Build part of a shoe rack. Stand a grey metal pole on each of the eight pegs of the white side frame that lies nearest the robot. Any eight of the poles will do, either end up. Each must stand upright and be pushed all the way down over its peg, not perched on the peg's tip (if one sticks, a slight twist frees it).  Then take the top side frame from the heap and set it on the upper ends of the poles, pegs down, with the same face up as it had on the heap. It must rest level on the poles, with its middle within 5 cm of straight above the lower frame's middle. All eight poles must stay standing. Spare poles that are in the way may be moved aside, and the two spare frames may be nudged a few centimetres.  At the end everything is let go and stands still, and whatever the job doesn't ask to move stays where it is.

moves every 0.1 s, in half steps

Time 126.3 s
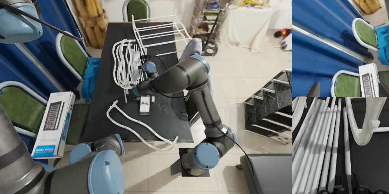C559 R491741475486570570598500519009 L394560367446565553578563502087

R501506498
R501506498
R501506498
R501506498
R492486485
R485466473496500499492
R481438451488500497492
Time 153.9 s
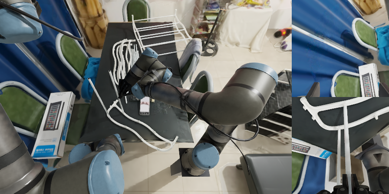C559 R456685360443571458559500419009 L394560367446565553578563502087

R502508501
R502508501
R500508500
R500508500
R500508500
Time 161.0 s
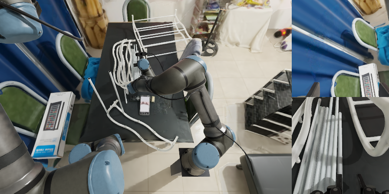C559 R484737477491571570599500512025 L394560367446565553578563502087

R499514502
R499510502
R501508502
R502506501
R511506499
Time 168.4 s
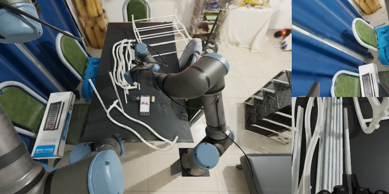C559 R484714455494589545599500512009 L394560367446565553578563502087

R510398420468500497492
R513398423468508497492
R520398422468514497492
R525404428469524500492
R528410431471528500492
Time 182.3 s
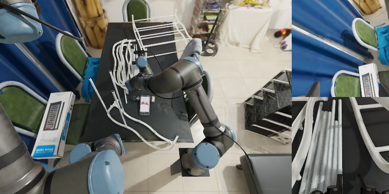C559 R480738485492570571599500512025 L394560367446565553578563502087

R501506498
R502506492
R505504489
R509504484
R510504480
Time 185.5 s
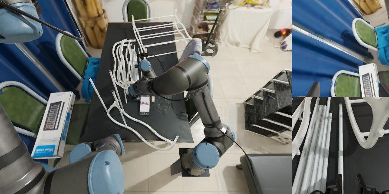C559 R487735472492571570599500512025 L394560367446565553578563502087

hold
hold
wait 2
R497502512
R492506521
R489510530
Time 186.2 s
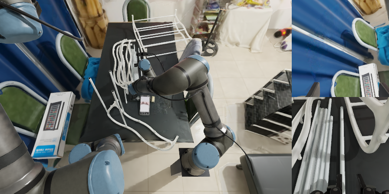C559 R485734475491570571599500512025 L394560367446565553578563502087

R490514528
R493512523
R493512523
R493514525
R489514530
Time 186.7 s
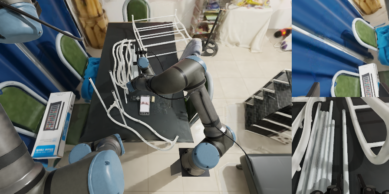C559 R483736481491570571599500512025 L394560367446565553578563502087

R490514528
R494512521
R499522510
R501532502
R502532501
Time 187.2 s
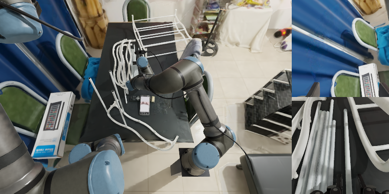C559 R482738484492571570599500512025 L394560367446565553578563502087

R502526501
R502516499
R500512500
R500506500498500499476
R500506500498500499476
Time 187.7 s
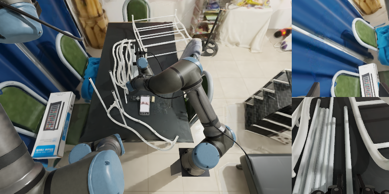C559 R482741485492571570599500512022 L394560367446565553578563502087

R502508499498500499478
R502506499500500500492
R502506499500500500492
R502506499500500500492
R502506499
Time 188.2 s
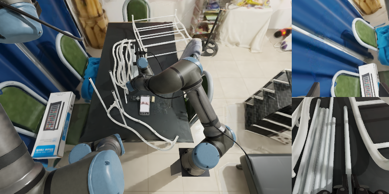C559 R482741485491571570599501512009 L394560367446565553578563502087

R502506499
R502506499
R501506498
R496486486496500499492
R490466476
R489436451482500497492
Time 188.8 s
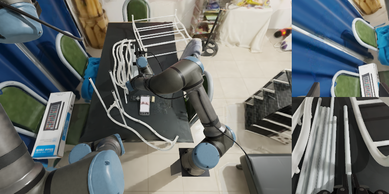C559 R481738482492573568599500512009 L394560367446565553578563502087

R490418439472500496492
R499402423462500495492
R501400421461500497492
R506394421461500497492
R505396423459500497492
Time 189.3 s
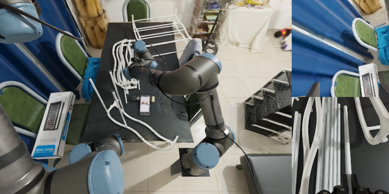C559 R481718464495590544599500512009 L394560367446565553578563502087

R505400424462506495492
R498402425461514497492
R490412431467524499492
R485416435468528501492
R481428443473532501492
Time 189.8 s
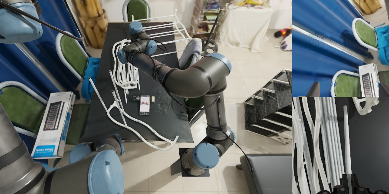C559 R481698448501599517600500497009 L394560367446565553578563502087

R480430446474534503492
R479438450478536504492
R478444452478536504492
R478446452477536506492
R476444452477536506492
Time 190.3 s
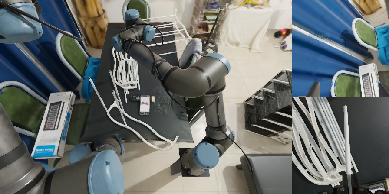C559 R476685437500600498595500469009 L394560367446565553578563502087

R476444452479536509492
R478442452479536509492
R479442450480536513492
R481436451480536513492
R482432447479534515492
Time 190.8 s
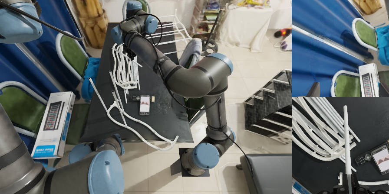C559 R471672425489598482583499444009 L394560367446565553578563502087

R482428445479530517492
R487416436475524522492
R491410429473520523492
R497438451483512516492
R500470479494506507492
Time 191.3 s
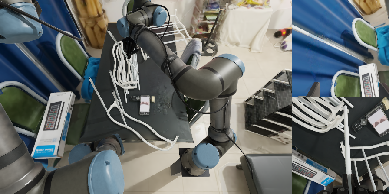C559 R469657413471591469572499431009 L394560367446565553578563502087

hold
hold
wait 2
R499500498
R497502487499502504492
R496506470498504506492
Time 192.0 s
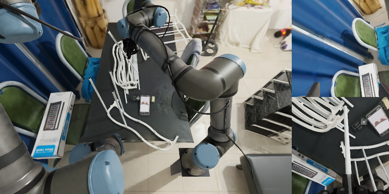C559 R469657412470590469572500430009 L394560367446565553578563502087

R496508449495506509492
R496512432495506509492
R501518417493508510492
R506524404492510512492
R512530391490510514492
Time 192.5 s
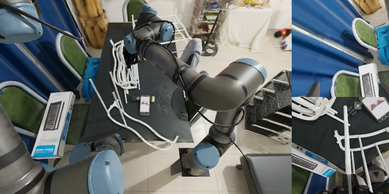C559 R469661394461586467567502426009 L394560367446565553578563502087

R519536381489510516492
R525540374487510515492
R534544372488510513492
R538546374488508513492
R541548377488506513492
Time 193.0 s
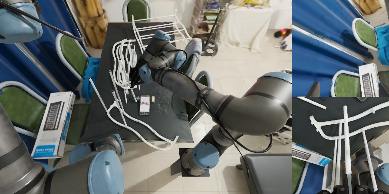C559 R475670369450579463562502421009 L394560367446565553578563502087

R543546383488504511492
R542542395491504510492
R537536413492504508492
R529528435494504507492
R520516460
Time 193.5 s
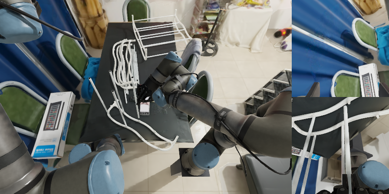C559 R484680346443571459558500419009 L394560367446565553578563502087

R509506482
R502500494
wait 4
R506504502
R512508503
R512508503
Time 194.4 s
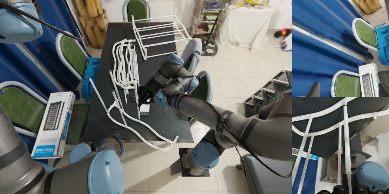C559 R486681345443571459558501419009 L394560367446565553578563502087

R506506502
R500506500
R499510498
R495514495
R495512495
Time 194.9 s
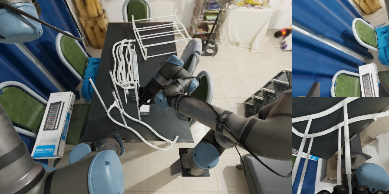C559 R486682345442571459558501419009 L394560367446565553578563502087

R497510497
R500508500
R500510500
R501512502
R501512502
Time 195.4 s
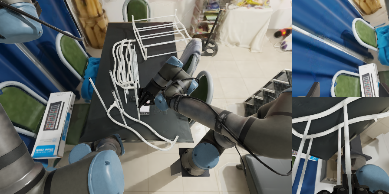C559 R485684344443571459558501419009 L394560367446565553578563502087

R503512503
R502508501
R502508501
R500506500
R500508500
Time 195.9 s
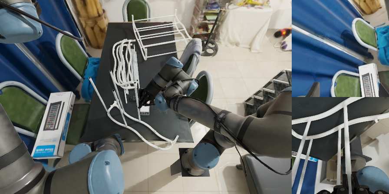C559 R486686345443571459558501419009 L394560367446565553578563502087

R500508500
R500508500
R500508500
R500508500
R500508500
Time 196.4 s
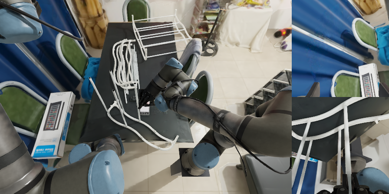C559 R486687345442571459558501419009 L394560367446565553578563502087

R500508500
R500508500
R500508500
R502508501
R502508501
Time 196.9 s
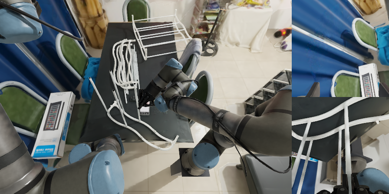C559 R485688345442571459558501419009 L394560367446565553578563502087

R500500500
hold
hold
hold
hold
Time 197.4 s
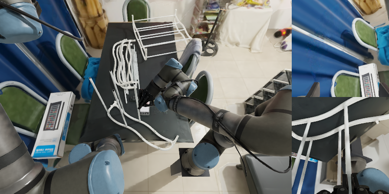C559 R485688345443571459558501419009 L394560367446565553578563502087

R500500500499500502516
R500500500501500502516
R500500500501500502516
R500502500500500500505
hold
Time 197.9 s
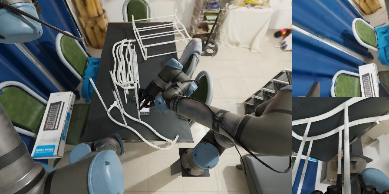C559 R485688345442571459558501419025 L394560367446565553578563502087

hold
hold
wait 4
R519478514
R537456525
R550436535
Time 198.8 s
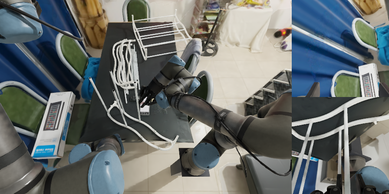C559 R489683347442570459558501419025 L394560367446565553578563502087

R548436534
R531458523
R512480510
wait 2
R498504506504498499500
R491516531515494500500
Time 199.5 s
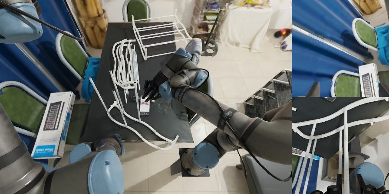C559 R494677351442571459558501419025 L394560367446565553578563502087

R483536568530488498500
R474554607543482495500
R467570640556476493500
R460584672565470489500
R457596698574466488500
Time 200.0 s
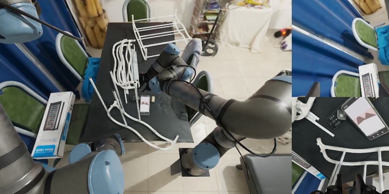C559 R487691381451585482572528437025 L394560367446565553578563502087

R456602716578464482500
R459604727581464477500
R461602732581464471500
R467600728578466466500
R475596715575468463500
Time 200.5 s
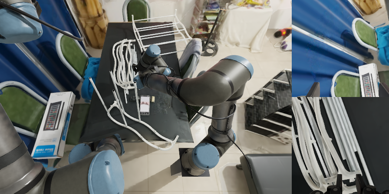C559 R479714432469591528591537483025 L394560367446565553578563502087

R484590695569472461500
R493580673563478462500
R499570645555484461500
R504562618545488465500
R508552590536490469500
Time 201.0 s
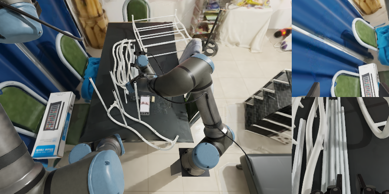C559 R478730465486578561599512508025 L394560367446565553578563502087

R509538563525494476500
R507522535516498486500
R502510515508500494500
R499504504
hold
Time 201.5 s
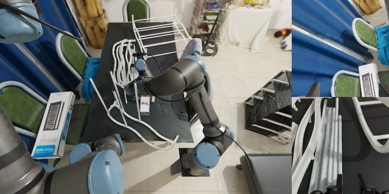C559 R479735474492571570599500511025 L394560367446565553578563502087

hold
hold
R500512500
R499524502
R499520502
R499516502
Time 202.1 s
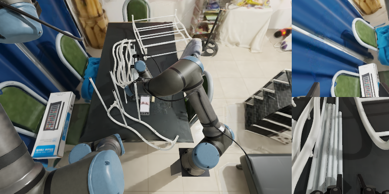C559 R479738474492571570599500511025 L394560367446565553578563502087

R502512501
R502510501
R502506501
R510506501
R518506501
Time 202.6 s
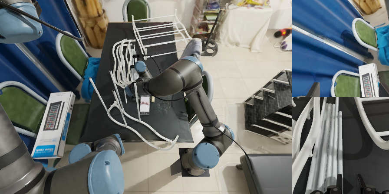C559 R479738475492570571599500511025 L394560367446565553578563502087

R525506501
R525506501
R523506500
R521506500
R517504499
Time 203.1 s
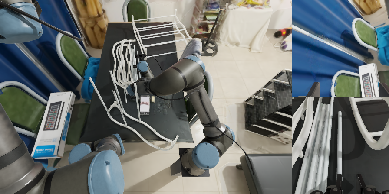C559 R483739475492570571599500511025 L394560367446565553578563502087

R513496499
R509488498
R497480497
R484472498
R484478500
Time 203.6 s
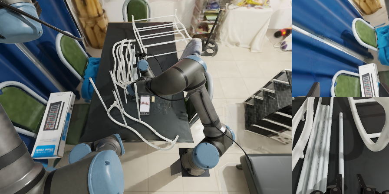C559 R483736475492571570599500511025 L394560367446565553578563502087

R492486500
R500494500
R500494500
R500494500
R500496500
hold
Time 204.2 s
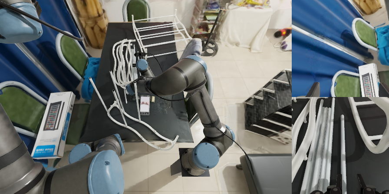C559 R482735475492571570599500511025 L394560367446565553578563502087

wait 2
R492508500
R486518498
R486520498
R494526498
R499528502
R499530502
